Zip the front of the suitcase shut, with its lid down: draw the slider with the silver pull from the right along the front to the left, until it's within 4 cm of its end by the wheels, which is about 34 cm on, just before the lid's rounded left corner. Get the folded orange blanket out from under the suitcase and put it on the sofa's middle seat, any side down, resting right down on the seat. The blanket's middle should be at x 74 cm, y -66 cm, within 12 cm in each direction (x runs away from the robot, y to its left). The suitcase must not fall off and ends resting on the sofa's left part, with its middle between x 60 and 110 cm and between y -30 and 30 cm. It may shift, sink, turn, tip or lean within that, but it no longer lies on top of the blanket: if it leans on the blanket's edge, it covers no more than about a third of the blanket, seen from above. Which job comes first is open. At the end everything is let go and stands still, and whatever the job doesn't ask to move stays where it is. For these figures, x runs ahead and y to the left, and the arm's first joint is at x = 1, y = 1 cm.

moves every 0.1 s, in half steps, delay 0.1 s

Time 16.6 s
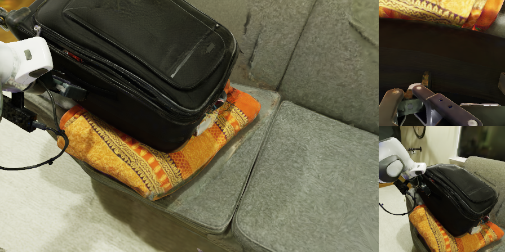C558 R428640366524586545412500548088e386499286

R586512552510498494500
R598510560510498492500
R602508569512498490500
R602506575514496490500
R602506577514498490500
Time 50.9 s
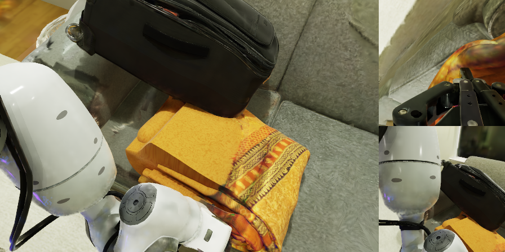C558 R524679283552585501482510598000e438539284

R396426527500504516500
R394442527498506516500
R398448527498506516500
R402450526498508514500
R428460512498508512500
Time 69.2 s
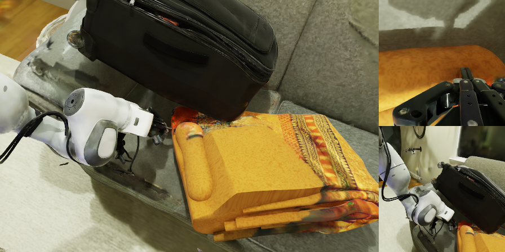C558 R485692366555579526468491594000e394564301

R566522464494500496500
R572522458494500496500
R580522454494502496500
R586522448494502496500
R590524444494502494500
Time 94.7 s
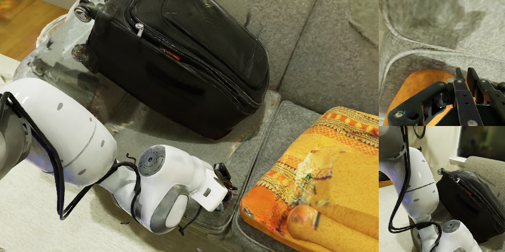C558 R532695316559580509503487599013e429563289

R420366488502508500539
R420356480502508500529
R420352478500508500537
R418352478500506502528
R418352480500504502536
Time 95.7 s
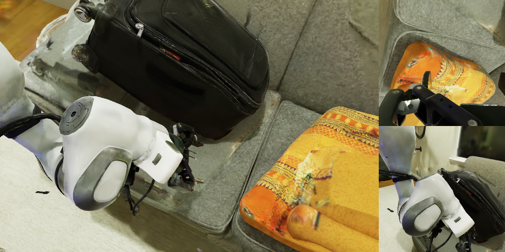C558 R508656319558580512502483599088e411523294

R502486482
R504488488
R506486492
R506488496
R502490500
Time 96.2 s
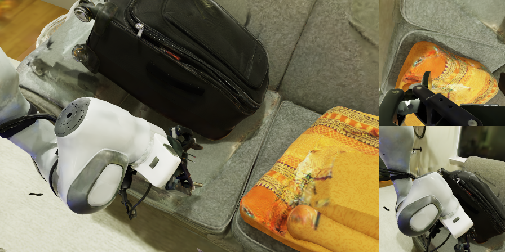C558 R508654317558580511503484599088e411521294

R500494500
hold
hold
hold
hold
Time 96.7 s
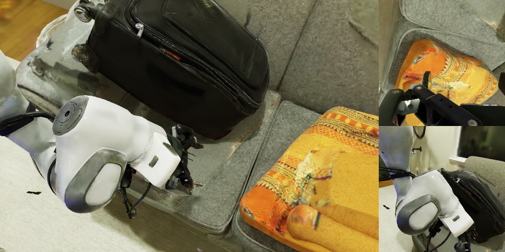C558 R508653317559580511504484599088e411520294

hold
hold
hold
hold
hold
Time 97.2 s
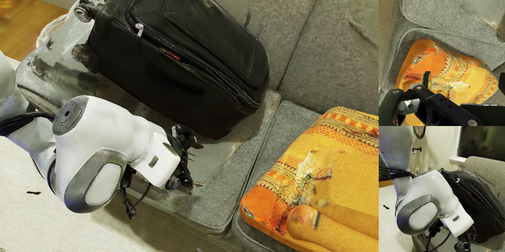C558 R508653317559580511504484599088e411520294

hold
hold
hold
hold
hold
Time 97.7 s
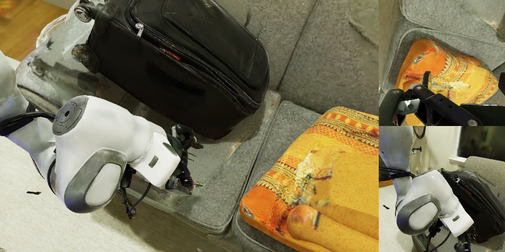C558 R508653317559580511504484599088e411520294

hold
hold
hold
hold
hold
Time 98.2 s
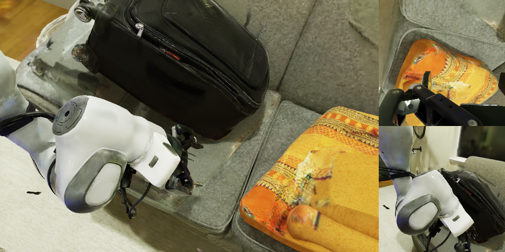C558 R508653317559580511504484599088e411520294

done
